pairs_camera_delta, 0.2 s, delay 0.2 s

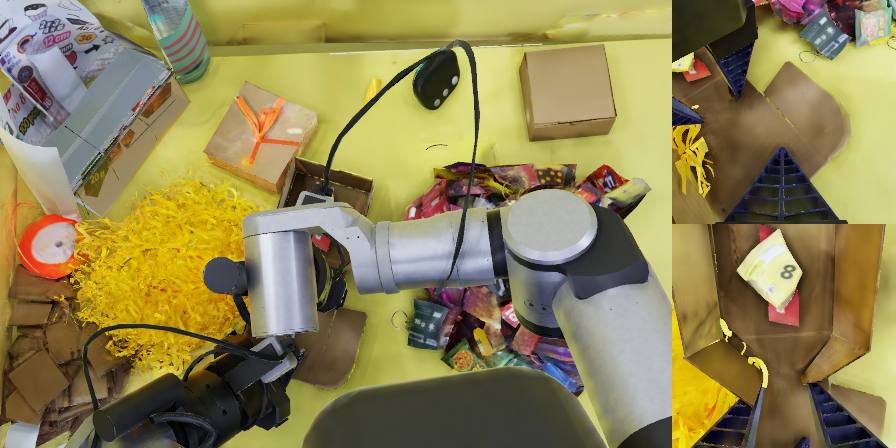R -42 81 1109, 5 5 100, 96 28 -7, 45. L -48 168 1099, 62 -28 73, 56 81 -17, 0. Camera 1122, 0 -20 -98

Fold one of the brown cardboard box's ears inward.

R: position x=+4 y=-23 z=+3 rotation rx=+2.7 ry=+0.5 rz=+0.0 grip=+1 | L: position x=-1 y=+4 z=+3 rotation rx=-0.6 ry=-0.4 rz=+0.2
